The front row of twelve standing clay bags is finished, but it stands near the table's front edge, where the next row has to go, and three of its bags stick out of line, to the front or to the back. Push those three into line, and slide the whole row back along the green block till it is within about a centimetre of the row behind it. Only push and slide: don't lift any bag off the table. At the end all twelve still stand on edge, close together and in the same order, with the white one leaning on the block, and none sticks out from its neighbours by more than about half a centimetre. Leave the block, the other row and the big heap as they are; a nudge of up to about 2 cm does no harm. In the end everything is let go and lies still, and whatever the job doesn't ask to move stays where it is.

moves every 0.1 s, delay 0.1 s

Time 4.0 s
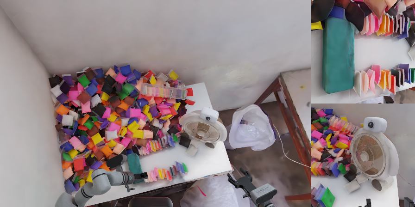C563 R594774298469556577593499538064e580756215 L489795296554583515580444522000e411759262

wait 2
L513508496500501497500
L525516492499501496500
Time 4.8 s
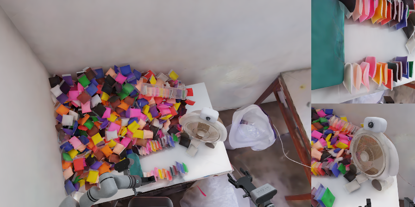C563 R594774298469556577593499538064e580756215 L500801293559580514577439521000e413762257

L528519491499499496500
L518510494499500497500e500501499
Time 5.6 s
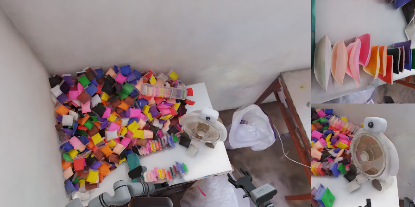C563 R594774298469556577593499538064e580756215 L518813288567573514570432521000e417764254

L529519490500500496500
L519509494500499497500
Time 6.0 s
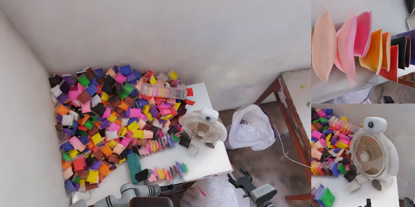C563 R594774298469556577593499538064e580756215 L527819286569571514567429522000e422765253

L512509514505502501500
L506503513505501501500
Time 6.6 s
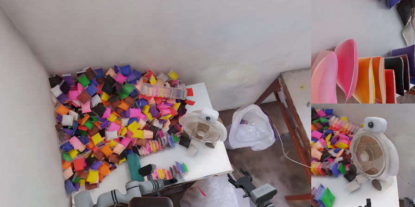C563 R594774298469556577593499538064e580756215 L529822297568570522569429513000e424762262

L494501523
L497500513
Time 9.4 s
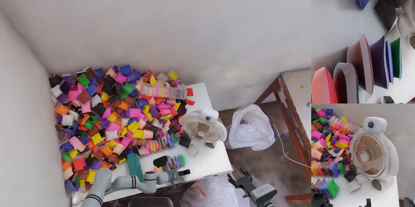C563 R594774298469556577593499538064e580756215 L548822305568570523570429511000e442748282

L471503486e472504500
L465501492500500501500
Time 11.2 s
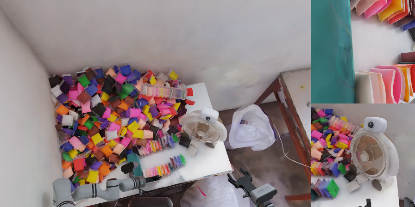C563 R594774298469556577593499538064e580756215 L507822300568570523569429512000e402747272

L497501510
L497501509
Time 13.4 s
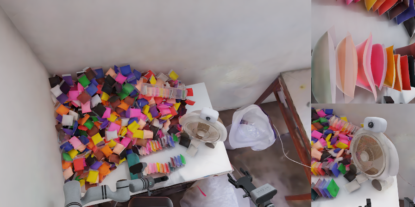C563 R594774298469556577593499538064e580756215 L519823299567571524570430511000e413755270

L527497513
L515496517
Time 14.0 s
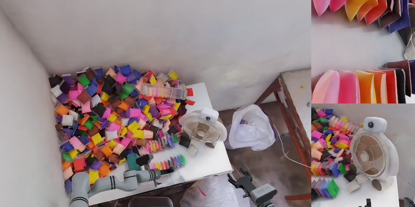C563 R594774298469556577593499538064e580756215 L526823310567570523570429512000e421750279

L496498522
L497498517
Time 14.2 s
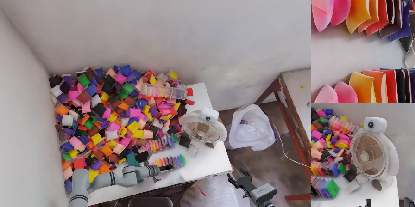C563 R594774298469556577593499538064e580756215 L524823314567570523570429512000e421747282

L499498511
L503498495
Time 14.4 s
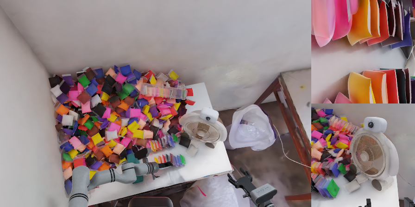C563 R594774298469556577593499538064e580756215 L523822317567570523570429512000e421745284

L505499484
L508500473
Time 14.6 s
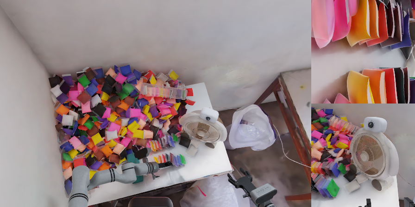C563 R594774298469556577593499538064e580756215 L524822316567570524570429512000e421746283

L509500470
L517499478
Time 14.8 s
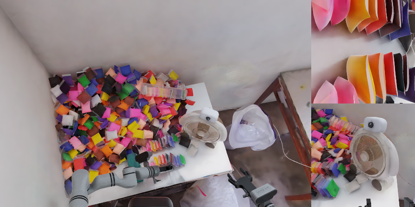C563 R594774298469556577593499538064e580756215 L525822311567570523570430511000e421749280

L525499487
L530498496
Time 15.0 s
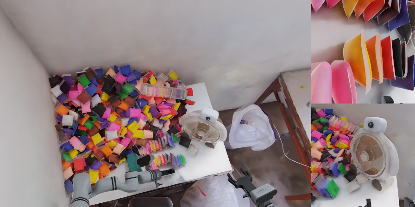C563 R594774298469556577593499538064e580756215 L528823308567571524570430512000e423752278

L531498501
L530497503
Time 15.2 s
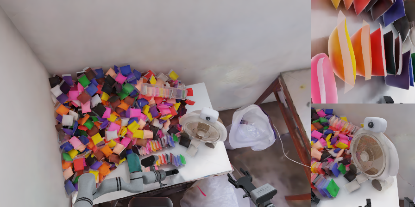C563 R594774298469556577593499538064e580756215 L533823308567571524570430512000e428753278

L531497501
L529497506e530485512
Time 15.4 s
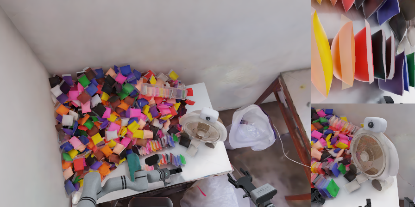C563 R594774298469556577593499538064e580756215 L539823310567571524570430512000e434752279

L527497511e530479515
L515496518
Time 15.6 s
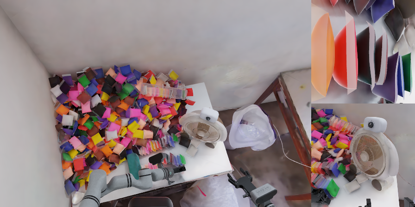C563 R594774298469556577593499538064e580756215 L544824312567571524570430513000e439749282

L504496519
L497497523
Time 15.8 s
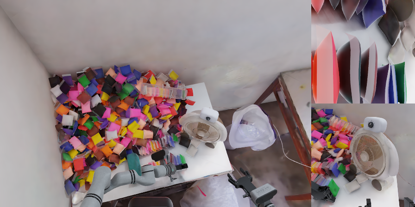C563 R594774298469556577593499538064e580756215 L546823316567570523570429511000e443745284

L496498525
L496498524
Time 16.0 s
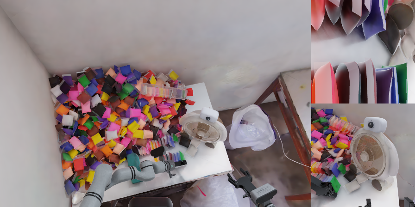C563 R594774298469556577593499538064e580756215 L544823321567570523570430511000e444742286

L496498523
L498498517e505497501
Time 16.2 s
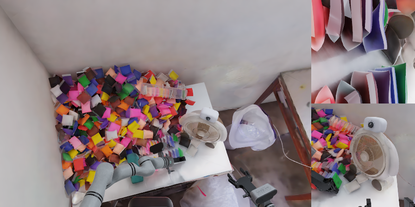C563 R594774298469556577593499538064e580756215 L543823326567570523570430510000e445740287

L501499507e505497501
L504498495
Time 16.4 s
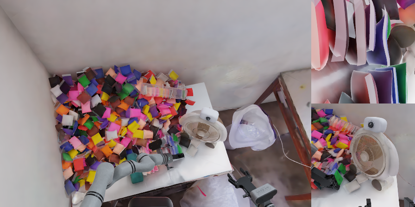C563 R594774298469556577593499538064e580756215 L542823329567570523570430511000e446740287

L506499484
L507498477
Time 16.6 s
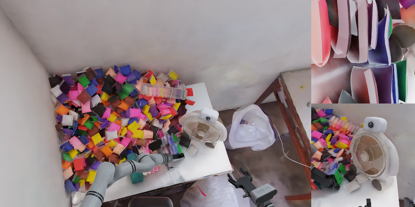C563 R594774298469556577593499538064e580756215 L542823327567571523569429514000e446739288

L507497478503501500500
L499496474504503501500
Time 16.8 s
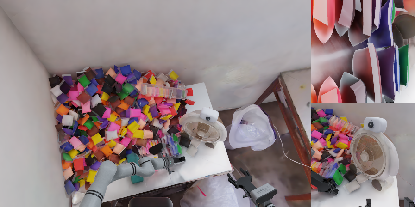C563 R594774298469556577593499538064e580756215 L544823323567571523569429515000e446737289

L488499469503503501500
L489501483
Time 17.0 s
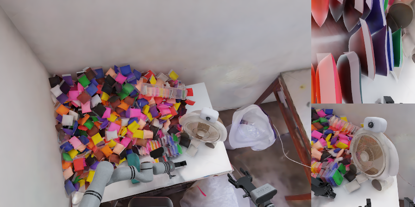C563 R594774298469556577593499538064e580756215 L543822316567570523570429512000e442740288

L483501488
L476498482
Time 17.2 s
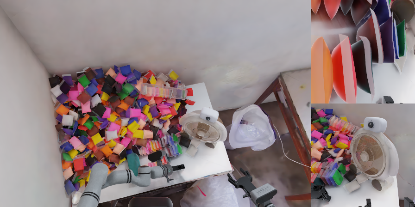C563 R594774298469556577593499538064e580756215 L541822313567571524570430510000e437743286

L469501480
L480501490
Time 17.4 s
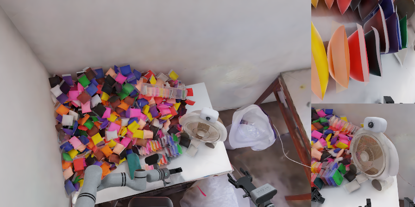C563 R594774298469556577593499538064e580756215 L536822309567570523570429510000e431746284

L478501494
L472499492
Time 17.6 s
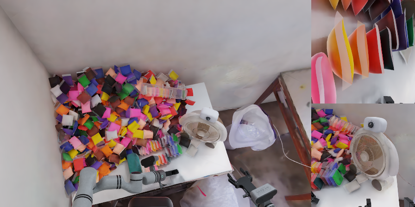C563 R594774298469556577593499538064e580756215 L531822307567570524570430511000e426748283

L466502493
L466501494
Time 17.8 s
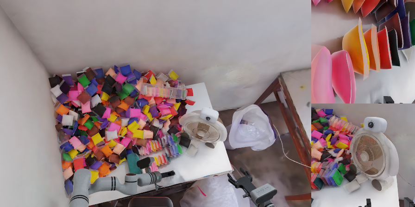C563 R594774298469556577593499538064e580756215 L525822305567570523570429511000e420748281

L465500493
L466500493
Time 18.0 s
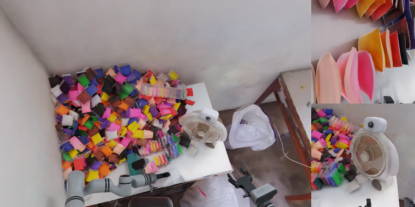C563 R594774298469556577593499538064e580756215 L518822303567570524570430511000e413748279

L470500499
L473500505
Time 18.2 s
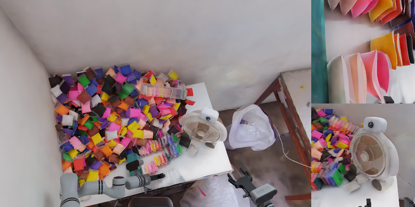C563 R594774298469556577593499538064e580756215 L512822302567571524570430511000e407746277

L482500515
L491500521
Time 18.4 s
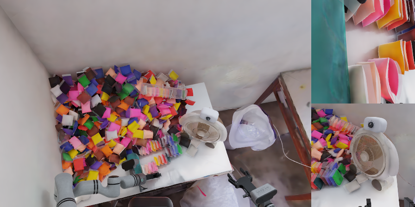C563 R594774298469556577593499538064e580756215 L506822304567571524570430511000e404744277

L496497525e503484515
L496498523e504485513
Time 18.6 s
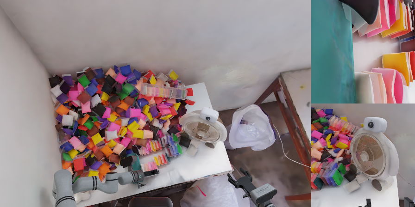C563 R594774298469556577593499538064e580756215 L504822308567571524571430511000e403740280

L498498515
L499498512
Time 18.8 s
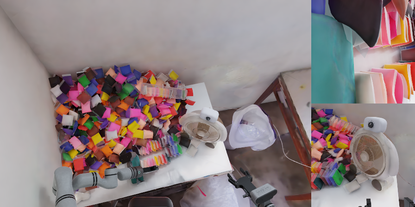C563 R594774298469556577593499538064e580756215 L503822313567571524570430511000e404737282

L499498512
L499498513
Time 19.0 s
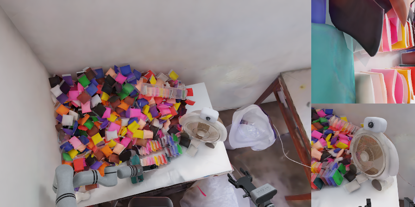C563 R594774298469556577593499538064e580756215 L503822315567571523570430511000e405735284

L500498509
L500498507
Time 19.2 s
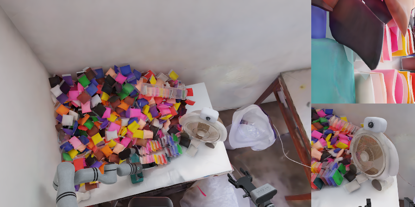C563 R594774298469556577593499538064e580756215 L502822317567571524570430511000e406733286

L500499507
L500499508
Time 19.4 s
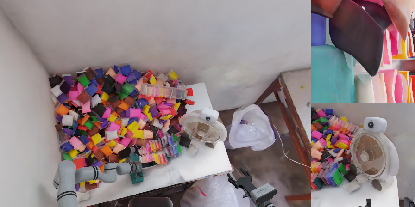C563 R594774298469556577593499538064e580756215 L502822319567571524570430511000e407731288

L500498506
L501498505
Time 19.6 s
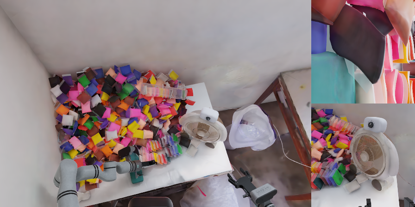C563 R594774298469556577593499538064e580756215 L502822320567571524570430511000e408730289

L501499503
L501499502
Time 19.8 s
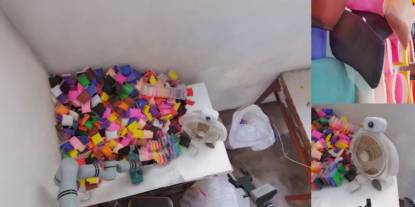C563 R594774298469556577593499538064e580756215 L501822321567571524570430511000e409729290

L501499501
L501499500
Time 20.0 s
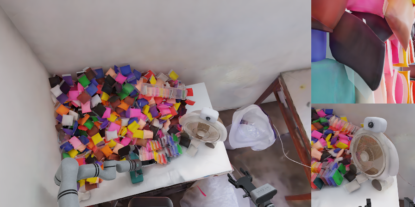C563 R594774298469556577593499538064e580756215 L501822321567571524570430511000e409728290

L501499500
L501499500
L502499500
L502499500
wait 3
L503499491
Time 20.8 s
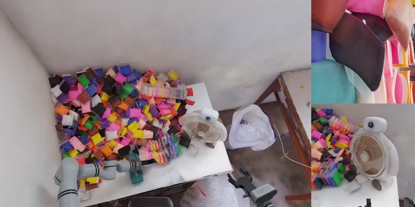C563 R594774298469556577593499538064e580756215 L501822321567571524570430511000e409729290

L504499483
L511503475
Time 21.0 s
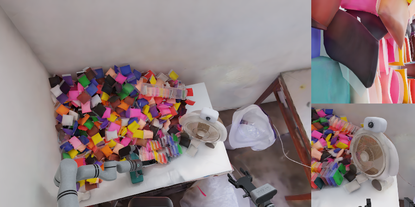C563 R594774298469556577593499538064e580756215 L503821320567570524570429511000e408731288

L518504473
L521502473
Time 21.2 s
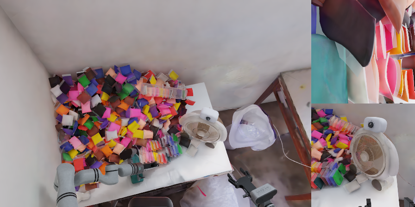C563 R594774298469556577593499538064e580756215 L506821315567570524570430511000e406737284

L525502488e515523490
L531502501e526515500
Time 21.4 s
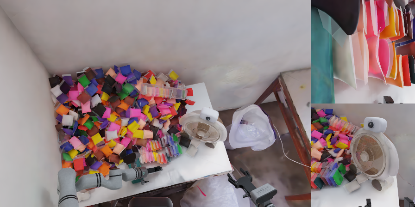C563 R594774298469556577593499538064e580756215 L510822311567570524570430511000e408742281

L534501503
L529500508
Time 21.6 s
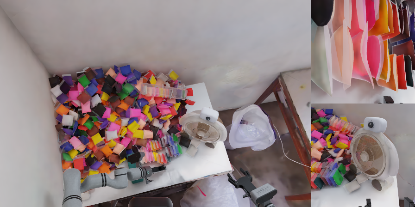C563 R594774298469556577593499538064e580756215 L516822313567570524570430511000e413745282

L523500513
L514499508
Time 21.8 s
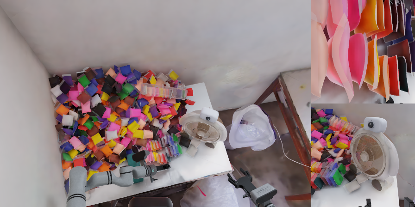C563 R594774298469556577593499538064e580756215 L522822315567570524570430512000e419744284

L504499507
L497501513
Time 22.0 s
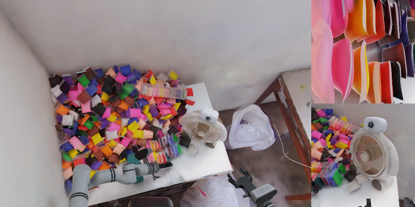C563 R594774298469556577593499538064e580756215 L524822317567570524570429511000e422743286

L496501512
L498500509
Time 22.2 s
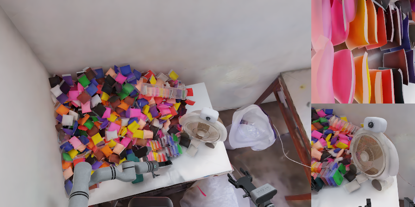C563 R594774298469556577593499538064e580756215 L523822320567570524570429511000e423740288

L497501509
L496500511
